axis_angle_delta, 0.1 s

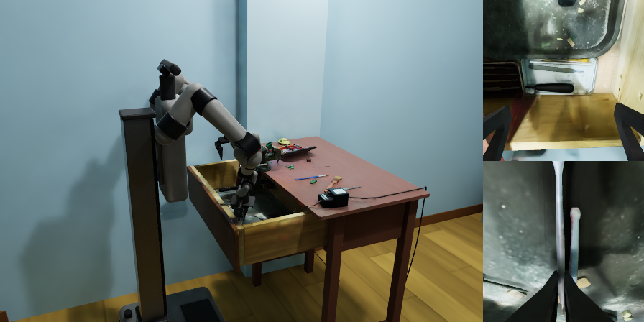R 290 -39 -169, 14 21 -97, -84 55 0, 5. L 309 179 43, 2 0 -100, -100 2 -2, 89. Camera -359 -1634 722, 35 87 -34, 93 -37 0

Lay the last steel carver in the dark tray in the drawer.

right position: 0.1 0.0 0.0; rotation: -0.92 0.34 -0.19 0.1; gripper: 1.8
